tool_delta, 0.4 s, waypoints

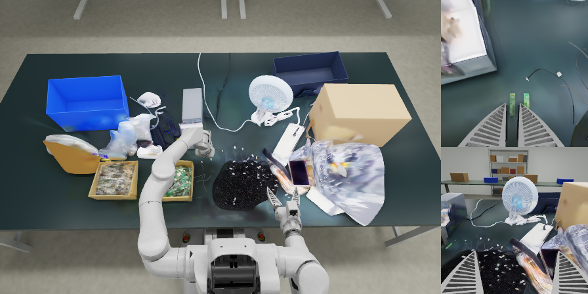R 293 1168 489, 0 35 94, 100 -3 1, 119. L -69 1379 784, 4 96 27, 99 0 -15, 16. Camera 1401, 0 85 53, 100 -1 0

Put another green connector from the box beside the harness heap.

R500500500500500500499 L503489421500498499502
